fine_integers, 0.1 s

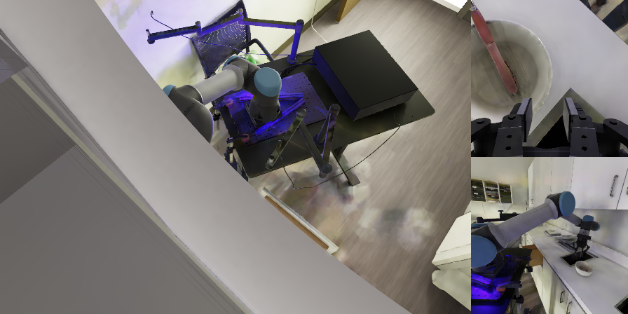R 585 168 329, -18 -21 -96, -92 38 9, 28. Camera 447 748 1608, -16 -40 -90, -93 37 0
58511,16791,32943,16043,-23729,1084,2823

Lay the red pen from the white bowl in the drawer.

60481,12394,33369,19455,-23196,65,2824
